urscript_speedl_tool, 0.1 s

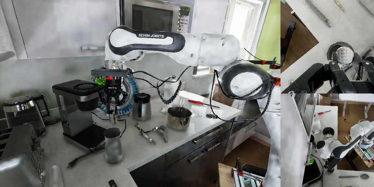R -121 290 533, -4 93 -36, -99 1 14, 32. Camera 562, 0 36 93, 100 -1 0

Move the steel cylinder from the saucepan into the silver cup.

speedl(in_tool([-0.036, 0.017, 0.089, 0.00, 0.00, 0.00]), a=5)
rq_move(255)
